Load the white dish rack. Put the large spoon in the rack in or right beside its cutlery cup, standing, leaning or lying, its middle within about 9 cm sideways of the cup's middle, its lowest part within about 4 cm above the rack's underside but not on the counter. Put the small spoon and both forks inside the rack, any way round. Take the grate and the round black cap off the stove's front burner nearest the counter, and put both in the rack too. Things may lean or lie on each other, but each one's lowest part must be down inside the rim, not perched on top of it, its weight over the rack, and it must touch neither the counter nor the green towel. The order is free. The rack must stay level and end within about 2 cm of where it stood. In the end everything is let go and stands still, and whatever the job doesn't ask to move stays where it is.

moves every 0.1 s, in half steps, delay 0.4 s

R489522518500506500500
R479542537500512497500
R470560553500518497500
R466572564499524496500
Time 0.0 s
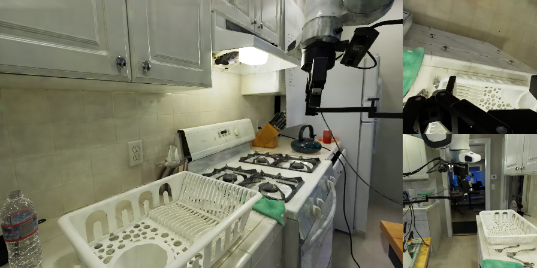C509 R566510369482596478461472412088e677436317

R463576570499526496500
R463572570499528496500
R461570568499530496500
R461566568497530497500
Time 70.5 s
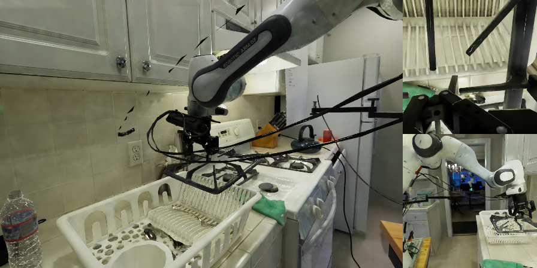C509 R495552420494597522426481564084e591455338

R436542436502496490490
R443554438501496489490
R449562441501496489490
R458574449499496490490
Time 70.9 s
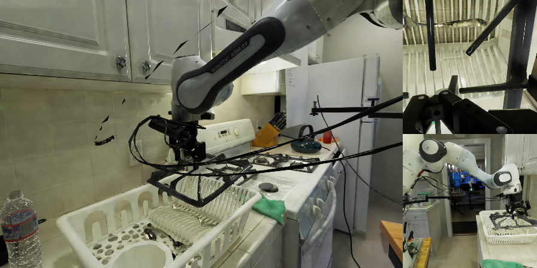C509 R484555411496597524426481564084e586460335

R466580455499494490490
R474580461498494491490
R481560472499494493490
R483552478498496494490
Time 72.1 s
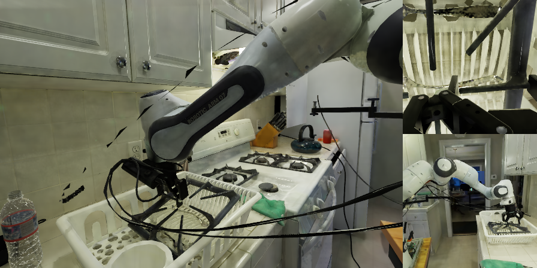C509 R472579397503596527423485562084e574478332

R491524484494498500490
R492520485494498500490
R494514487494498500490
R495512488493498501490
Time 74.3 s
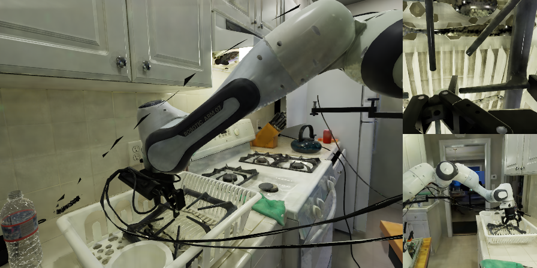C509 R470585394502597524422486561084e572482332

hold
R501496502
R503494500
R506466492
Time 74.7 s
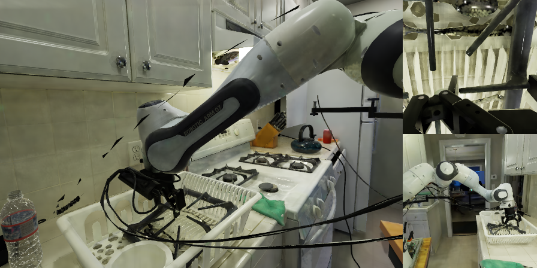C509 R470585394502597524422486562084e572482332

R514436485501502502500
R542424503498508501500
R575426519496514501500
R600454532494516500500
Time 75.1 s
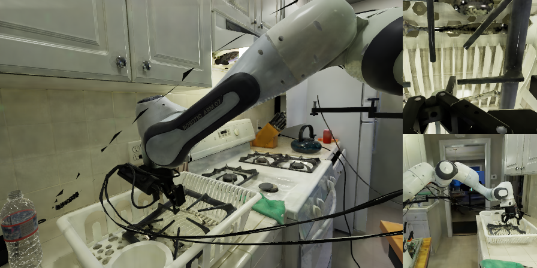C509 R470582394502597524422486562089e573480333

R612482540493516498500
R608504533493514498500
R603516532493512498500
R598520533494512500500
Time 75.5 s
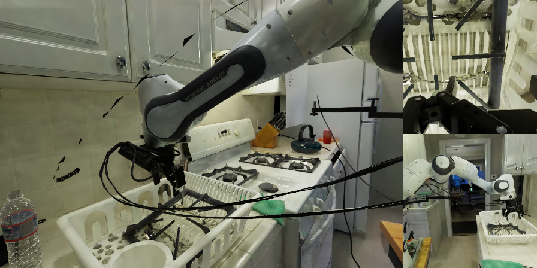C509 R472567397500597523425485564089e577473333

R591520534494512502500
R590518539495510504500
R588518540494510505500
R584518538495510507500
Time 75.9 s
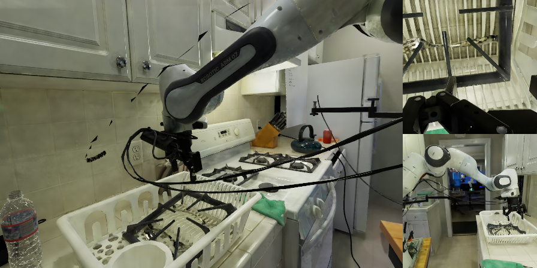C509 R485562405504598520430488570089e583464334

R584520538495512507500
R584522538495512507500
R581524535495510507500
R581530538497510505500
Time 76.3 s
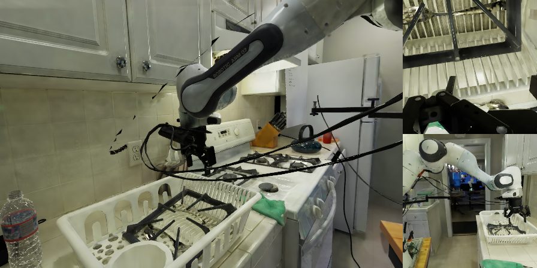C509 R497560414505598517434490574089e587458337

R582534539497512505500
R578536538497512505500
R580542539497512505500
R579544542497512505500
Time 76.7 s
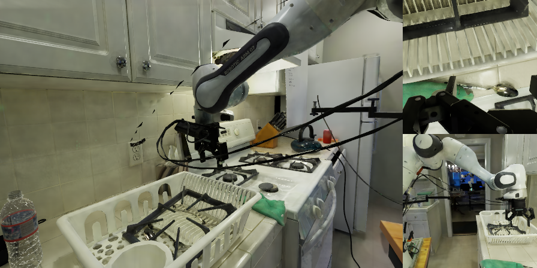C509 R509559422505599515438492578089e592454340

R577546539497510505500
R578548541498510507500
R577550542498512507500
R574548539498512507500
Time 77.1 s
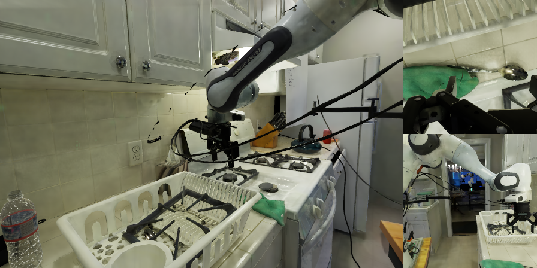C509 R520561430505599512442493581089e595452343

R575550540497512505500
R577550542498512504500
R574552542500512506500
R574556545501512504500
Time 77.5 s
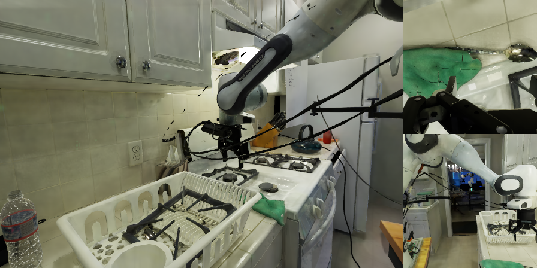C509 R531565438505599509447495584089e597452347

R575560546501512504500
R572560546500512503500
R573564550500514503500
R573568553500514503500
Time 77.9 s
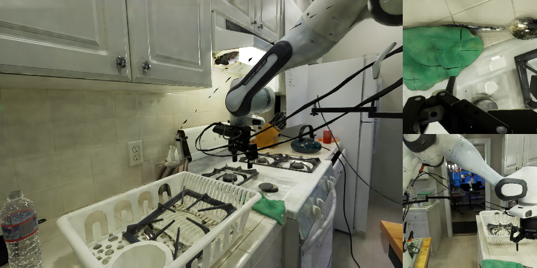C509 R541568445503600506451496587089e598452351

R569568551501512502500
R569572551501512502500
R567574553500514500500
R562574552500514500500
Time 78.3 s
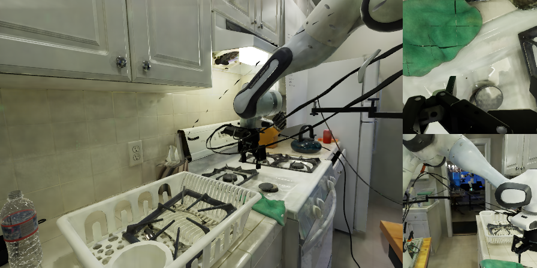C509 R552571452502600503456498590089e600453355

R560584554500514500500
R555592553500514500500
R549594547502514499500
R534582539503512497500
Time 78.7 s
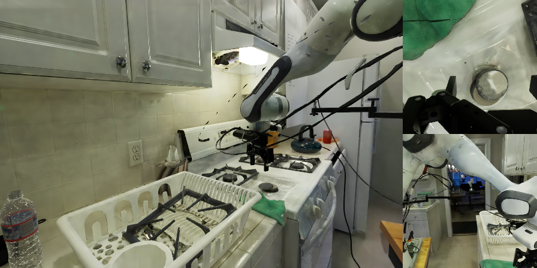C509 R563577459501600501462499592089e601455361

R521580527503508497500
R507576517504506499500
R503574513504504499500
R505572512506504498500
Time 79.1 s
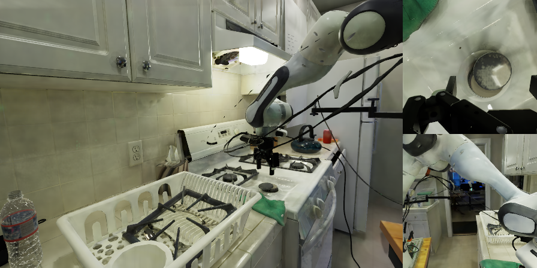C509 R571584465500600498467501594089e601460367

R508566512506504498500
R511562512506504498500
R511558512506504498500
R511556512504504499500
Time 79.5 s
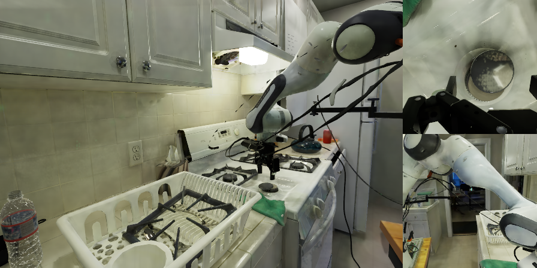C509 R572590467499600498469502595089e599463370

R512556511504504499500
R512552511504504499500
R511548509506504498500
R511542509506504498500
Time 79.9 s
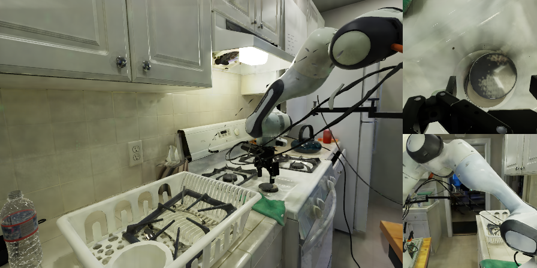C509 R572594467499600498469502595089e598466371

R509538508506502498500
R509536508506504498500
R509536508506504498500
R510534505
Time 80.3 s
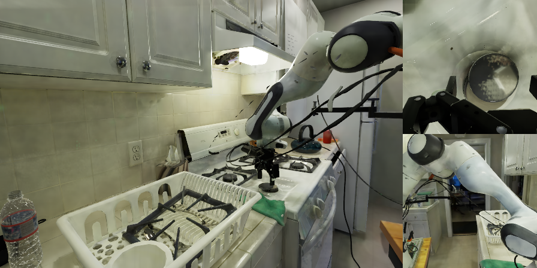C509 R572597467499600498469502595089e598467372

R508526501
R506512500
hold
R499492498
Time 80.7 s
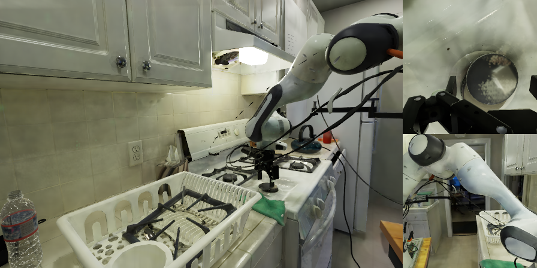C509 R573599468499600499470500595089e598468373

R497490497
R497490497
R497490497
R499490496
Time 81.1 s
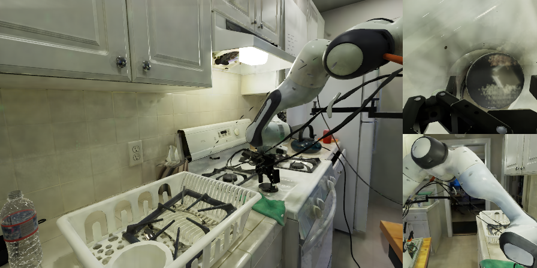C509 R574603469501600501470500595089e597470373

R499492496
R500496494
R502500493
R503502492
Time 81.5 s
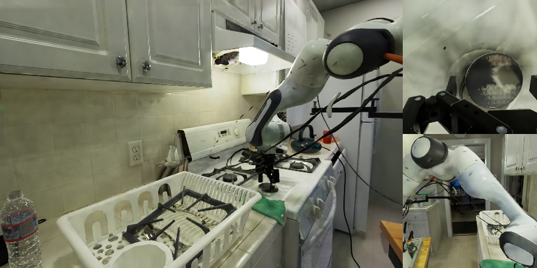C509 R574602469500600501471499596089e597470373

R503502492
R503502492497498500460
R502502490497498500460
R502502493497498500460
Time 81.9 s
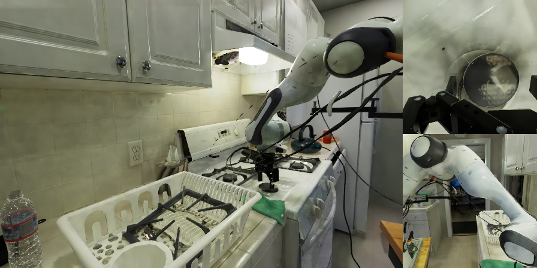C509 R573601469500600501471499596089e597470373

R502500496499498498460
R500502503502498499460
R501504504502498499460
R501502504502498499460
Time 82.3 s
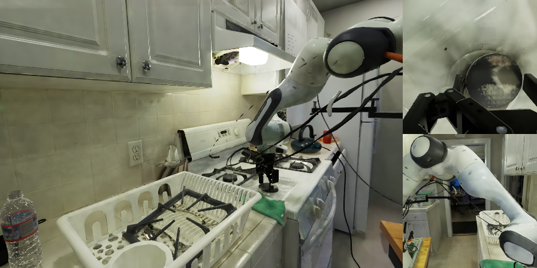C509 R573601468500600500471500596071e597470373

R502502506
R502502506
R502502506
R502502506
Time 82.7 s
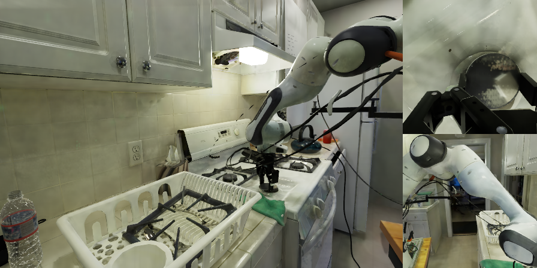C509 R573601467500600499471501596067e597469373

R501502507
R501502504
R501502504
R501502504
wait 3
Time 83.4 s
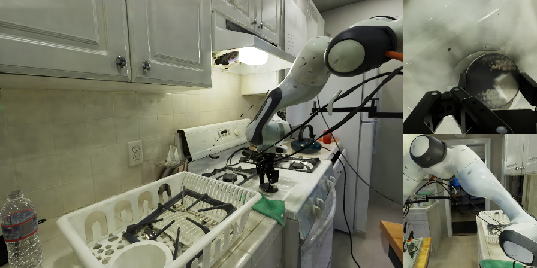C509 R573601468500600500470500596067e597469373

R496458498
R489416494501498502490
R466386474501494504490
R440366446498492507490
R427380420497492508490
R428404406495494507490
R437426404494496505490
R444442406494498502490
R445446410494498502490
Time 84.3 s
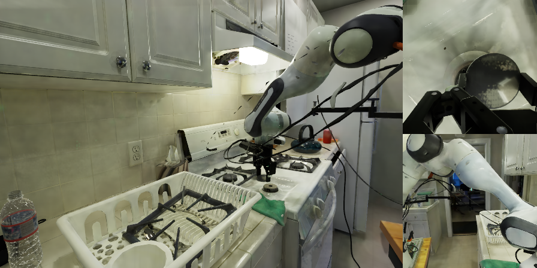C509 R568589469499600503465497594067e598464369

R445448413495498504490
R443446414495498504490
R443446414495498504490
R443446414495498504490
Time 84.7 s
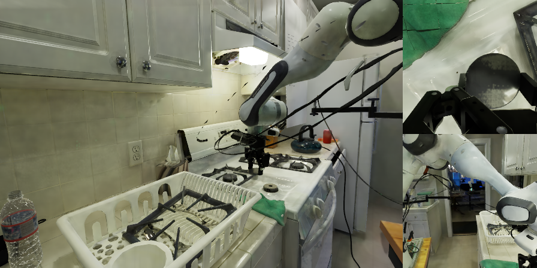C509 R557579459496600503460495592067e600456361

R442448413495498504490
R442450413495498504490
R442452413495498504490
R442454413494498502490
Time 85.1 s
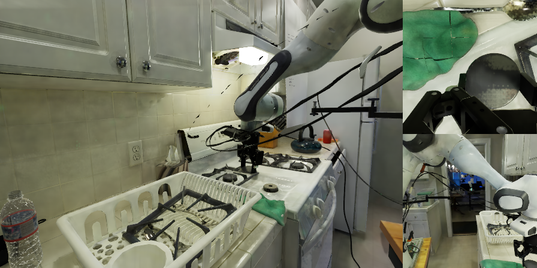C509 R546573450494600504456494590067e601453356

R441454411494498502490
R441456411494498502490
R439458412494498505490
R438460414494498505490
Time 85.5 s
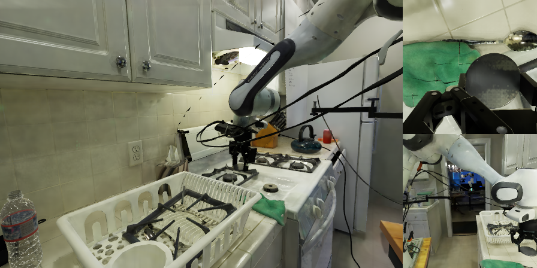C509 R536568441492600504453492588067e601450351

R437462416495498504490
R435468416495498504490
R432472416
R429474419497498503490
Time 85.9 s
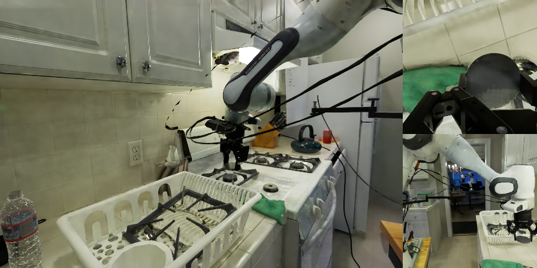C509 R525563432490599504450491586067e602448346

R429480422497498503490
R426484424497498503490
R425490427497498503490
R425496430500498503490
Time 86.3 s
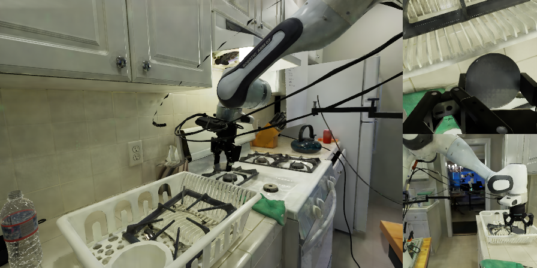C509 R515561421487599503447490584067e602447343

R422504432500498503490
R421510434500498503490
R416514435500498503490
R414516435501498504490
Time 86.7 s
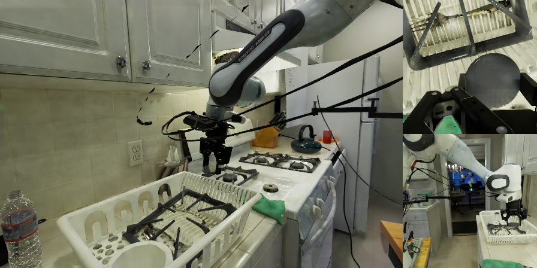C509 R505559410485599502443490582067e600447340

R412516436
R412516433501500504490
R412518433500500506490
R412518433500498506490
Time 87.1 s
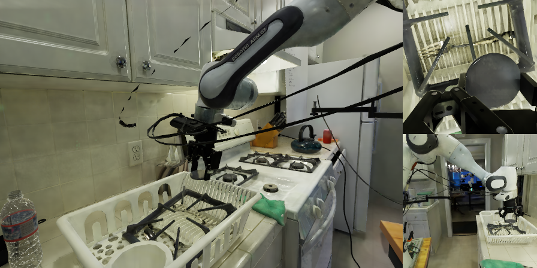C509 R495560401484599502440489579067e597449338

R412520433
R409520433500500506490
R409520433500500506490
R408524432498498507490
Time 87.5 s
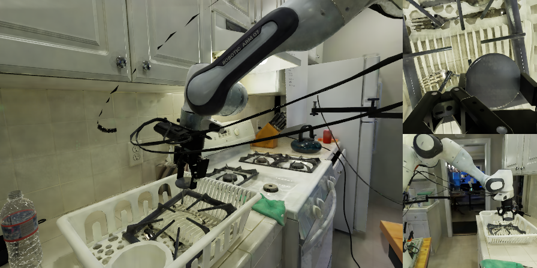C509 R484563391482598503437486576067e592453336

R410526430498498507490
R410528430498498507490
R411532432498500507490
R410534430497500505490
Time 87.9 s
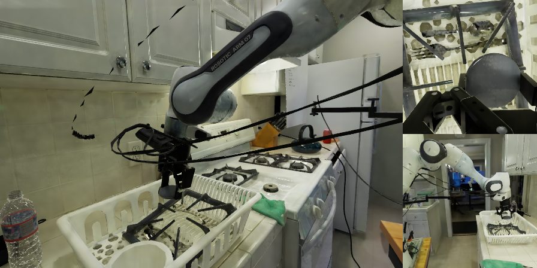C509 R474566382480598503434484574067e587458333

R411536432497498505490
R415546433498498507490
R421554437498498507490
R427558441498498507490
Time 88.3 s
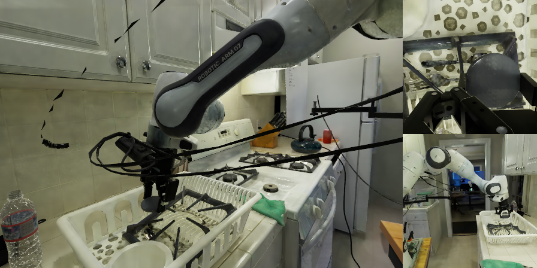C509 R463570373478597503432482571067e582464331

R441546454497500505490
R448544465495502504490
R456538474495504504490
R463534479495504504490
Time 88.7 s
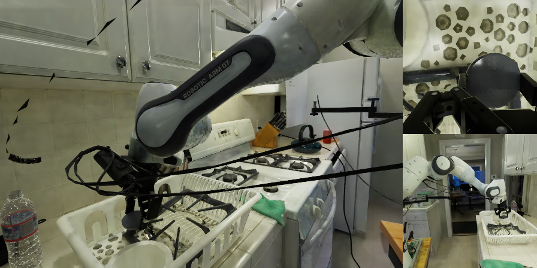C509 R454576365476597503429480567067e576472329

R467532481495506504490
R470528481494506505490
R473524481493506504490
R476520481493506504490
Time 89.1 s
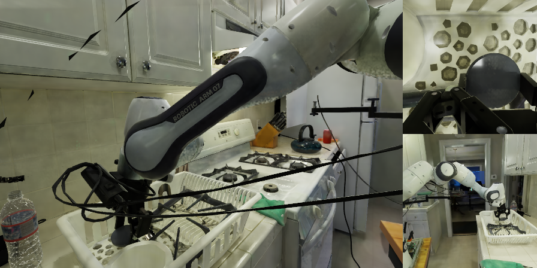C509 R449583361475597503427479566067e573480329

R476518481493504504490
R477516483493504504490
R477514483493506504490
R478510484494506502490
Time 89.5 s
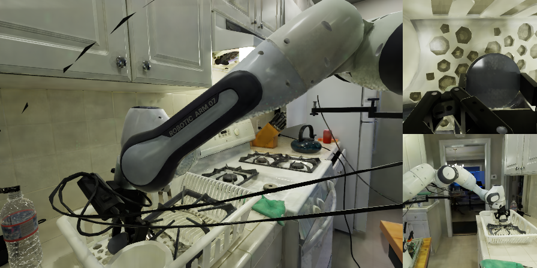C509 R447588361474597503427478565067e571484329

R481506485494506502490
R484502485494506502490
R487500485494506502490
R488500486494506502490
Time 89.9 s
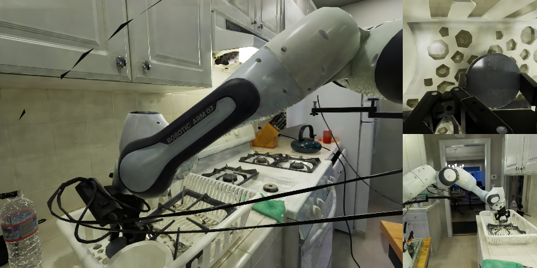C509 R446590360474597503427478565067e570487329

R488500486494506502490
R489500488494504502490
R494500490
R498502494
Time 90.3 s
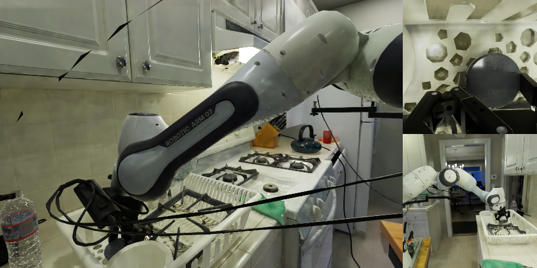C509 R445591360474596503427478565067e570488329

hold
hold
hold
hold
